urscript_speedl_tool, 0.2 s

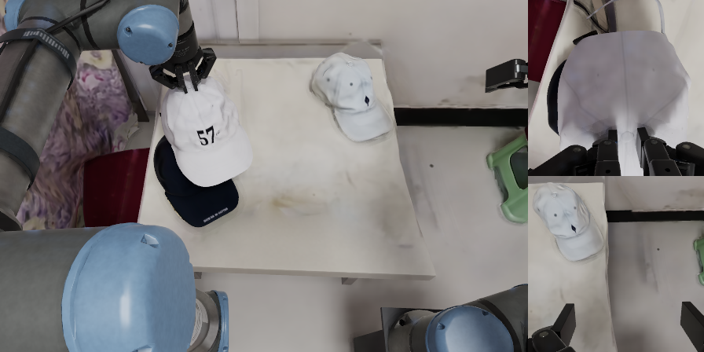R 404 482 399, 2 89 45, 100 -1 -3, 88. L -163 633 523, 0 100 -1, 92 0 39, 17. Camera 902, -1 90 45, 100 1 0

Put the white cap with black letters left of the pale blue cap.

speedl(in_tool([0.000, 0.000, 0.000, 0.00, 0.00, 0.00]), a=5) # right
rq_move(0) # right
speedl(in_tool([0.137, 0.254, 0.025, 0.00, -0.01, 0.36]), a=5) # left
rq_move(255) # left
